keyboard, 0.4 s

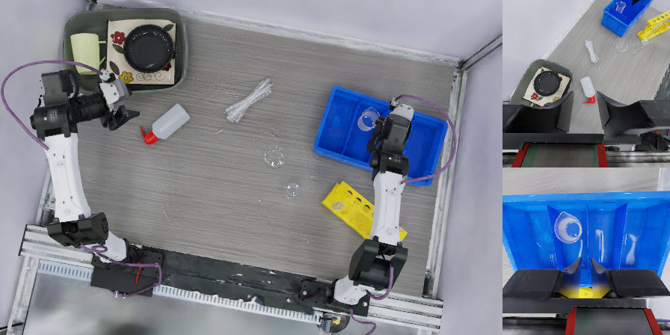R 370 1421 252, 20 83 52, 94 -1 -34, 17. L -285 1232 310, 80 49 34, 40 -1 -92, 48. Camera 1526, 1 99 12, 100 -1 0

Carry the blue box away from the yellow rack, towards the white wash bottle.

R> d6 f4 w10 e1 x1 L> d1 r1
